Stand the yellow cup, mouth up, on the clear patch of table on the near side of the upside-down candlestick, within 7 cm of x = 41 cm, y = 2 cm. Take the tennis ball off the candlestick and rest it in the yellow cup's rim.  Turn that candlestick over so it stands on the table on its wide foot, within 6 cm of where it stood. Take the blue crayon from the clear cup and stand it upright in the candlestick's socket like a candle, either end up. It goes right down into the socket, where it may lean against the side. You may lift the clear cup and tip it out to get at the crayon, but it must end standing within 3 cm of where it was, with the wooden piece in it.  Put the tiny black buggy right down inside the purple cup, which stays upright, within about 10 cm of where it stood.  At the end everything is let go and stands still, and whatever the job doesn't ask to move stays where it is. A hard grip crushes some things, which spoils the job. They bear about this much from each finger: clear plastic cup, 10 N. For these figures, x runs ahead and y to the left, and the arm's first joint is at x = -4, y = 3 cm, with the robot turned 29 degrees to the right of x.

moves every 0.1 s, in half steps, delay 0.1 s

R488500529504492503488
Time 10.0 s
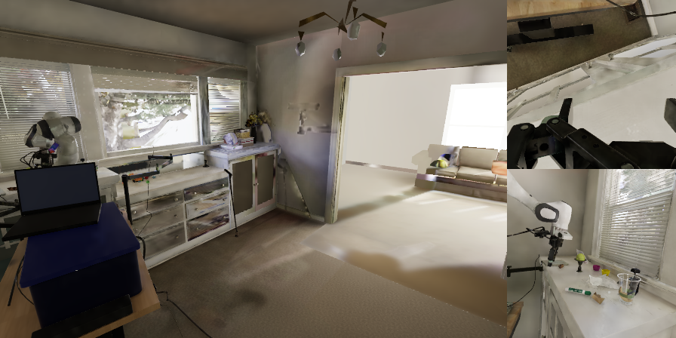C515 R116633696499598479411489456088e204531636

R478498557506486503488
R468498583510480506490
R471498577507484505500
R466498584507482505500
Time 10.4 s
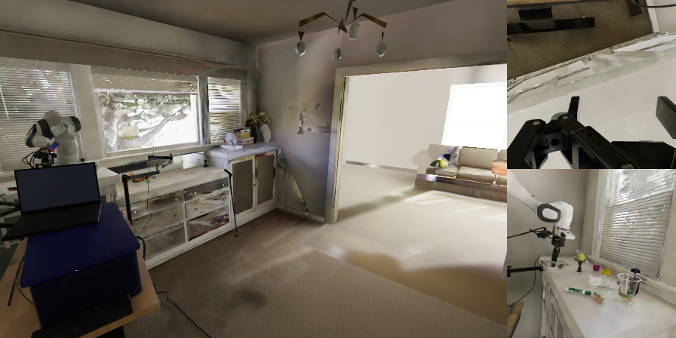C515 R114633701498598482414489451076e202530639

R460498590509480504500
R452496601512476505500
R461496580508482502500
R456498583508482502500
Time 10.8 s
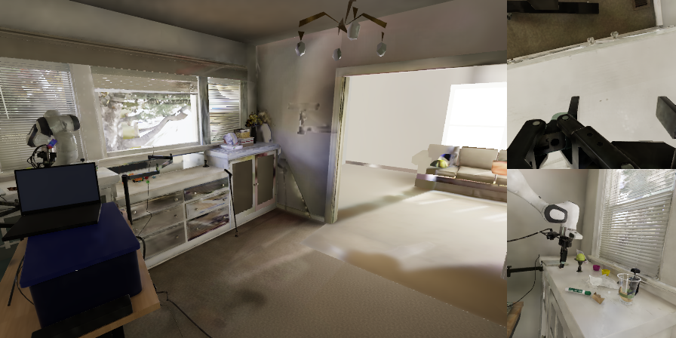C515 R109633712496599486419489443076e196528645

R452498587509480504500
R445496596512478505500
R456498578509482504500
R452498580508482502500
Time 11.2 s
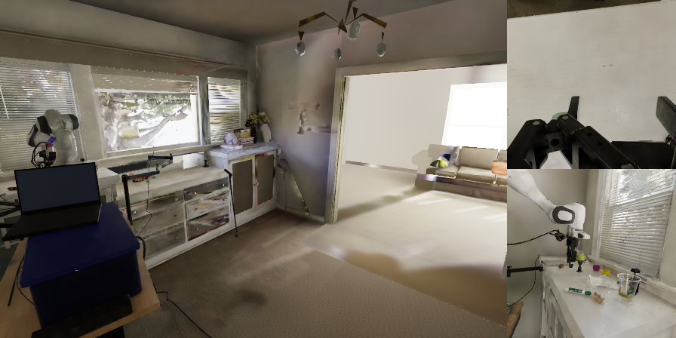C515 R102633721495599489424489435076e190527652

R447498583509480504500
R438494592510478506500
R450496577509484504500
R447496579509484504500
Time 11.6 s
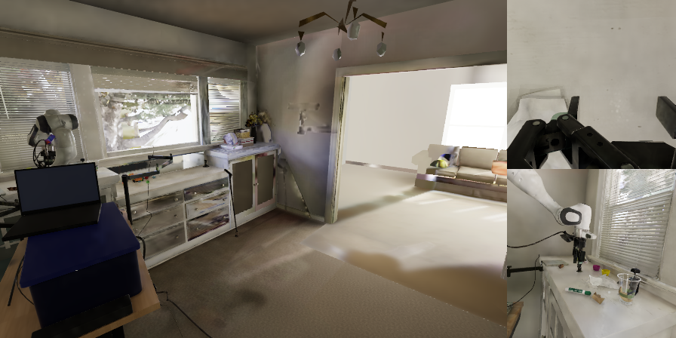C515 R096633730494599492430490429076e184527659

R443498583509482504500
R435496590512478505500
R448496576509482504500
R443498576509482504500
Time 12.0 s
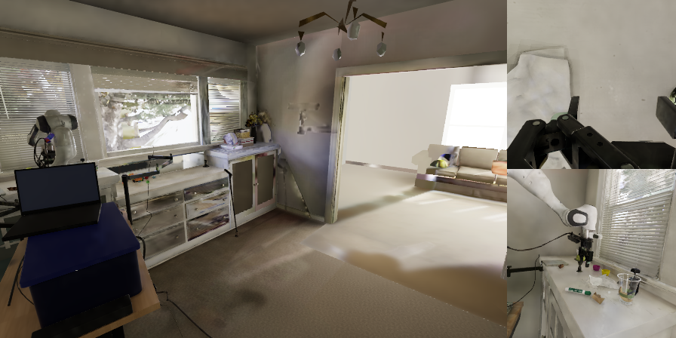C515 R088633739492600495437491423076e178529666

R438496579511480503500
R430494585512478505500
R443496572509482504500
R436496571510482506500
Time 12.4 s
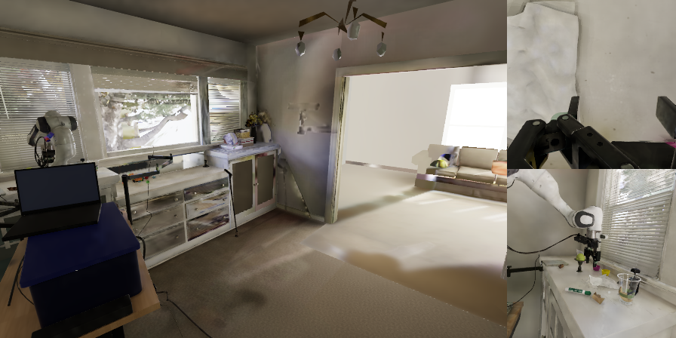C515 R080633747490599498443493418076e172531673

R430496572512480505500
R423494573513478507500
R433494561512482505500
R435496553509484504500
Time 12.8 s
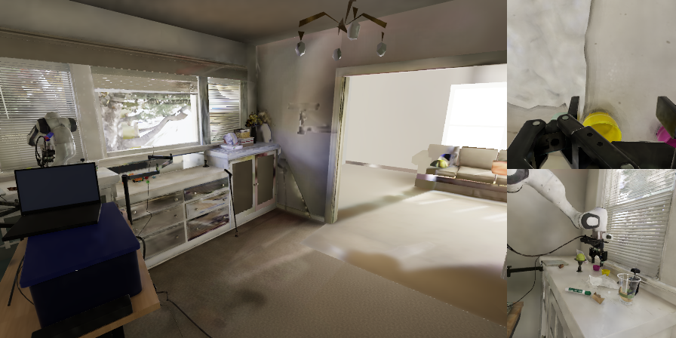C515 R072633755488599501451495413076e167533679

R441496546509484504500
R444494539509486504500
R449494536508488502500
R455494531508488502500
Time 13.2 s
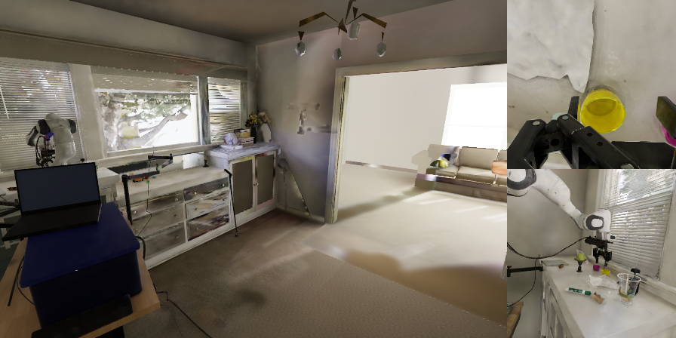C515 R065633760486599503456496410076e163536684

R461494528508490502500
R466494525506490503500
R470494525506492503500
R470492525506492503500
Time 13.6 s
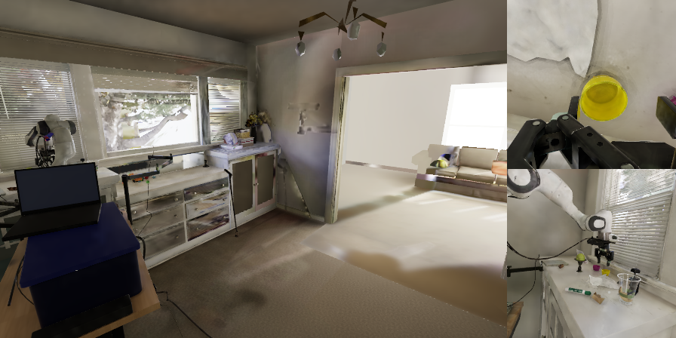C515 R061633763485599504459497409076e160538686

R470492525506492503500
R475492520505492502500
R479494516505494502500
R484494513504496500500
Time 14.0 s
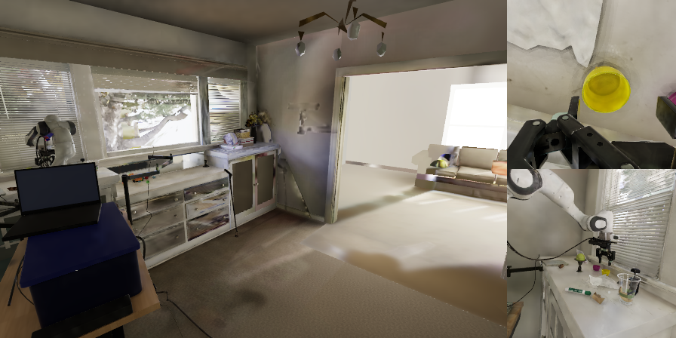C515 R059633764484599504461497408076e159539687

R488494511504496500500
R490494510504496500500
R490494510
R491494509
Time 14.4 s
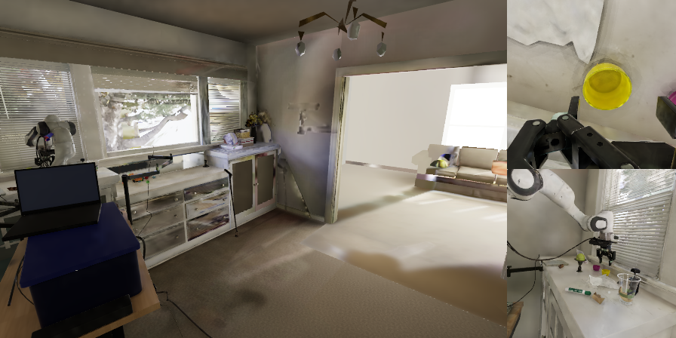C515 R058633765484599505462498408076e159540688

R494496506
R497498504
hold
hold
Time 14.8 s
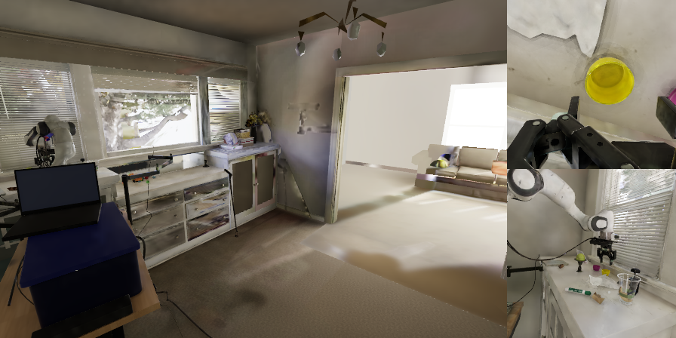C515 R057632766484599506463499407076e158540688

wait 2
R501526502
R500546504
R499560507
R501552506
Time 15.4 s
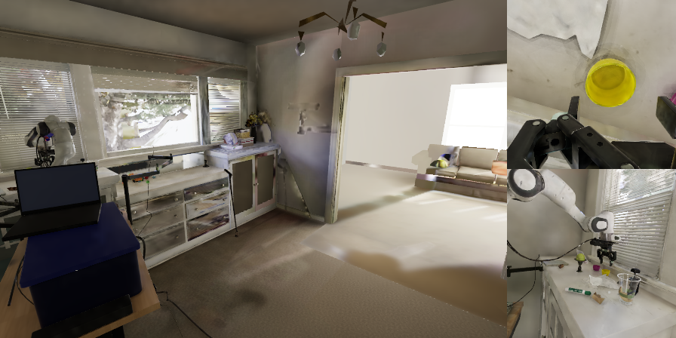C515 R057635766484599505463499407076e157541689

R504548503
R505538502
R508532498
R510526497
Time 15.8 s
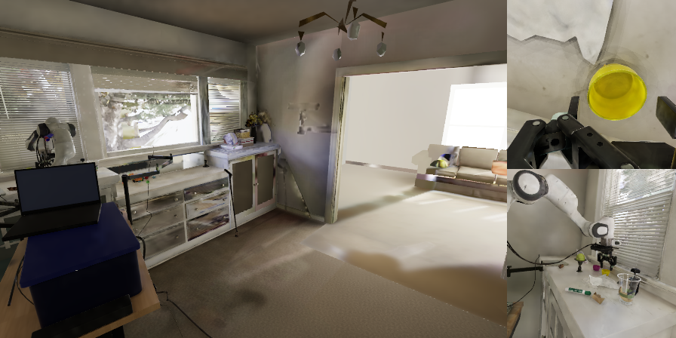C515 R056642767484599505463499407076e155543692

R510524497
R510522497
R510522497
R510520497
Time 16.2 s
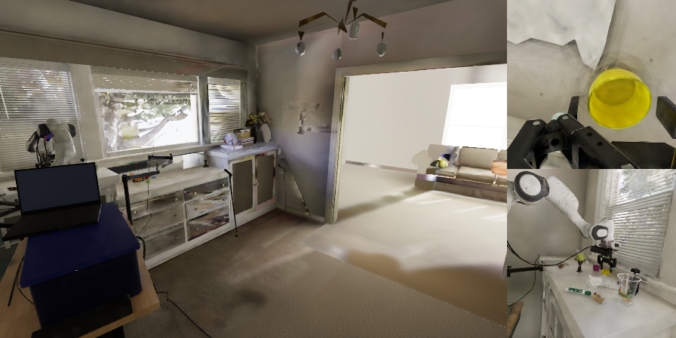C515 R056645767484599505463499407076e155544692

R510520497
R510514497
R510510497
R510506497
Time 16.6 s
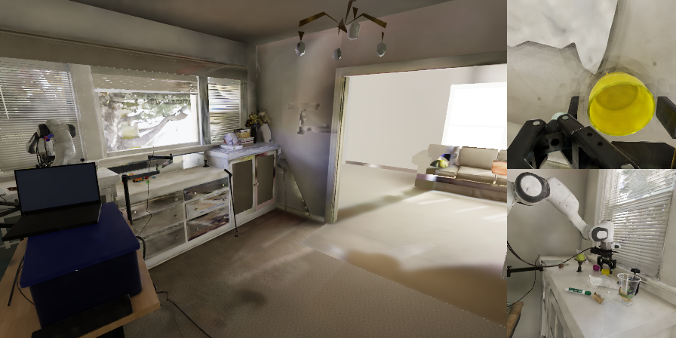C515 R056647767484599505463499407076e154544693

R510504497
R512502496503502501460
R510500497501502502460
R511496499500502500460
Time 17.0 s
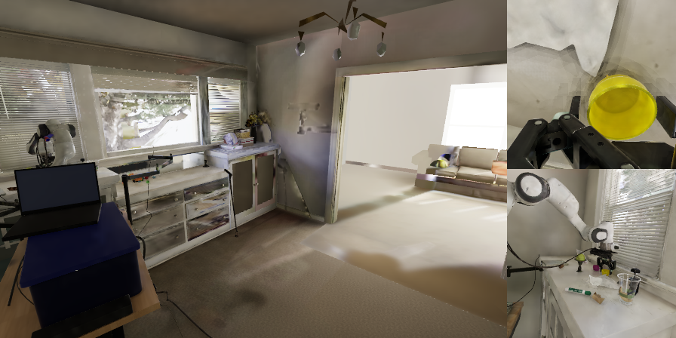C515 R056649767484598506463499407069e154544693

R510492497500502500460
R508492498500500500460
R505494497500500500460
R501496497500500500460
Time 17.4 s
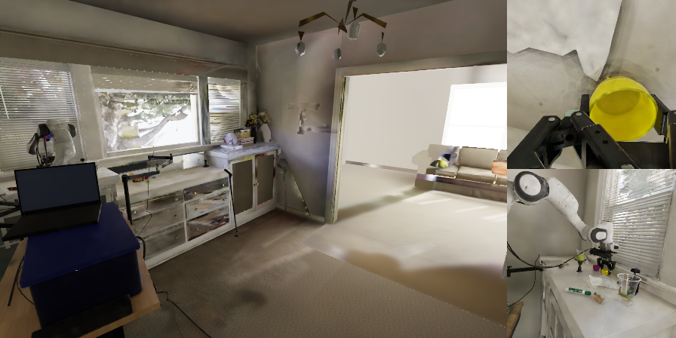C515 R057648767484598506463500407058e155544692

hold
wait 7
R501468497500504500490
R506436494500506500490
R521418484500510500490
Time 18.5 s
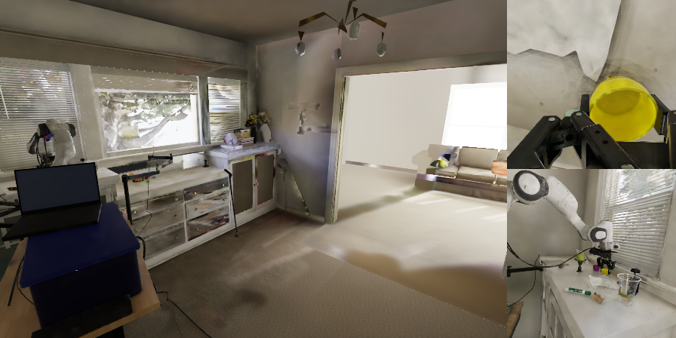C515 R057647767483598507463500407058e156543691

R539408472497514499490
R566410449497518499490
R591418428496522497490
R597438414496522497490
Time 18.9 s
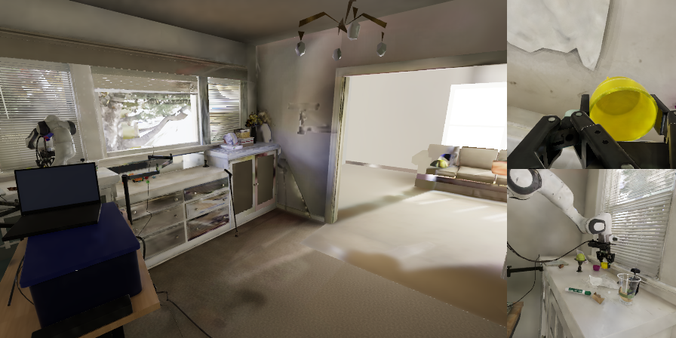C515 R061634765483598509458501409058e161538685

R595456406495522498490
R583470410496520500490
R574484406496522500490
R567492405497522499490
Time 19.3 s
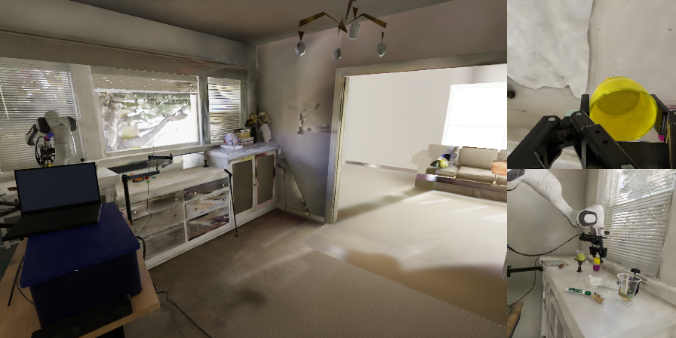C515 R073627754485598509449501414058e171531674

R562496401498522501490
R546498421499516503490
R544496422500518504490
R543496420500518504490
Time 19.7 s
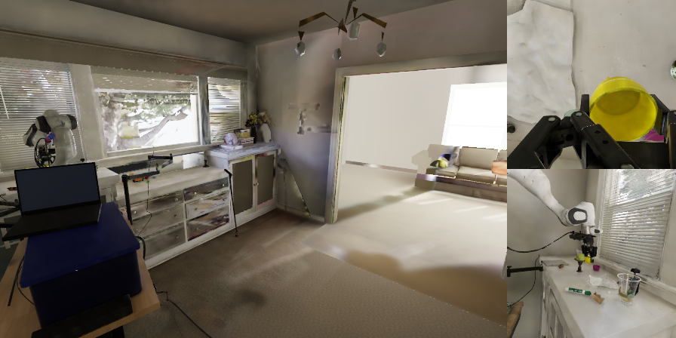C515 R081627742487599509442500418058e179528664

R547496414500520504490
R536496428502516504490
R533500423502518504490
R533506418502518504490
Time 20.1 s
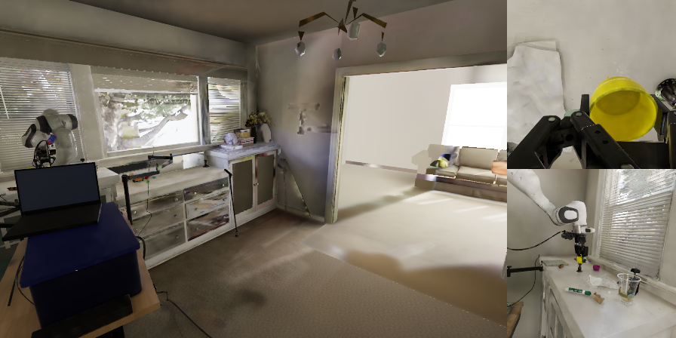C515 R088627732488599510436500423058e186527656

R531510418500518504490
R525522412500518504490
R521530412503518505490
R514536413503518505490
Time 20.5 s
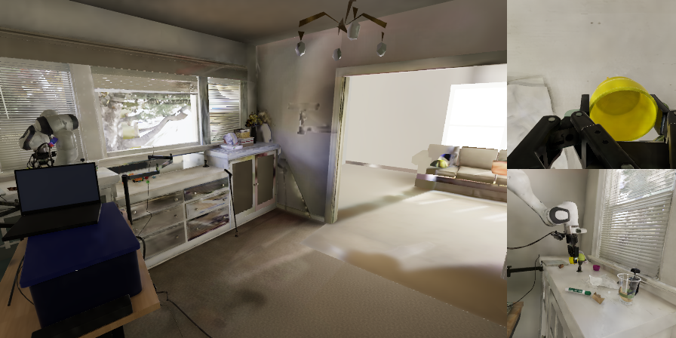C515 R092630720489599511431500428058e192528648

R511544419502518504490
R507544433502516504490
R504538448502514504490
R498536467500510504490
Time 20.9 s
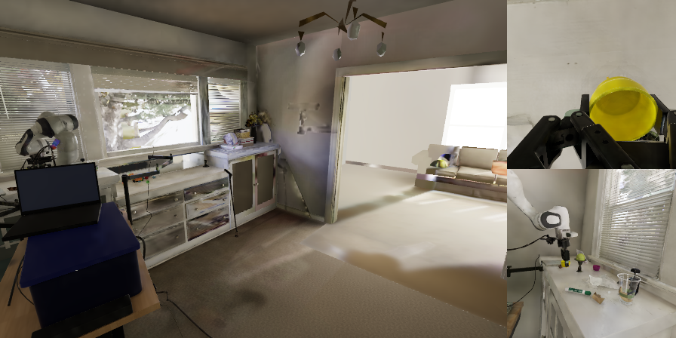C515 R095637709490599512426501433058e196529643

R496530480500508504490
R493526488500506504490
R491524491500506504490
R486522491
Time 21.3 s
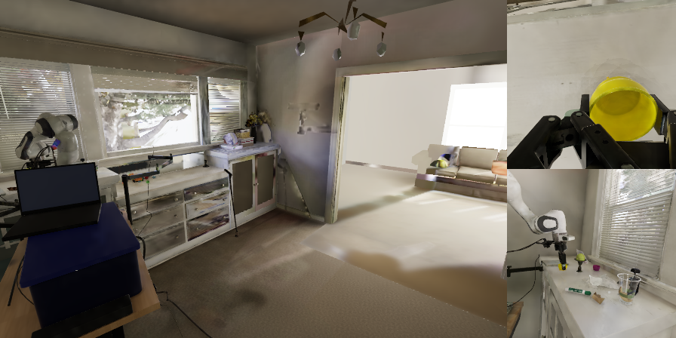C515 R096642706490599513424501435058e196529643

R486522491
R485522492
R485522492
R483520493
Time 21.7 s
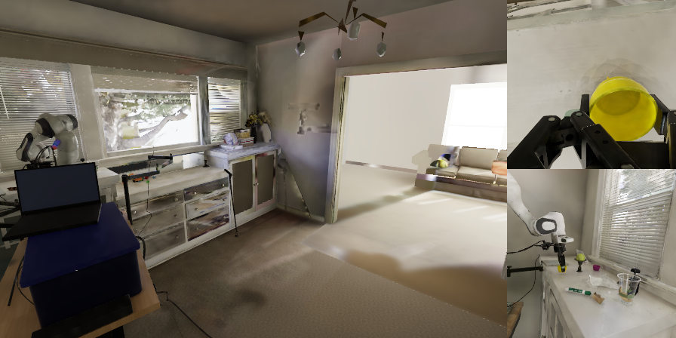C515 R096645705489598514423500436058e195529643

R484514495
R482508496
R483504498
R483502498
